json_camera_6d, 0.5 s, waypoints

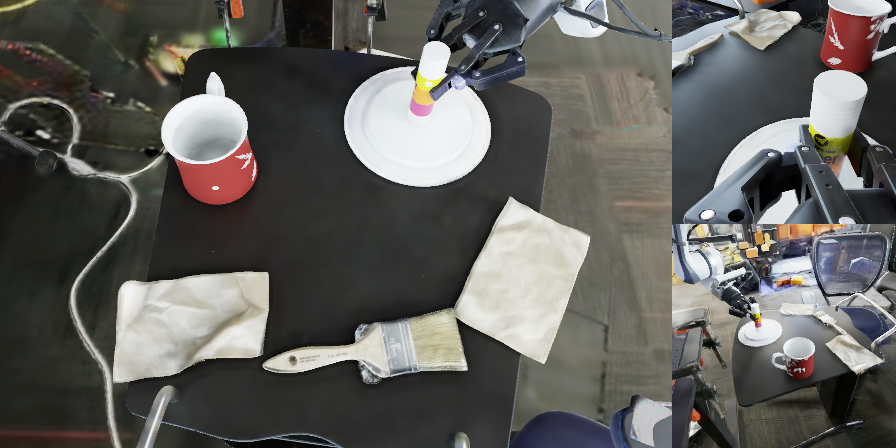R 113 -172 623, -75 65 13, -58 -73 35, 29. Camera 560, 1 -45 -90
{"arm": {"position": [0.113, -0.172, 0.623], "rotation": [-0.322, -0.189, -0.928, -0.581, -0.734, 0.351], "gripper": 0.029}}

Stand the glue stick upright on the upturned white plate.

{"arm": {"position": [0.112, -0.169, 0.630], "rotation": [-0.332, -0.181, -0.926, -0.588, -0.727, 0.353], "gripper": 0.064}}
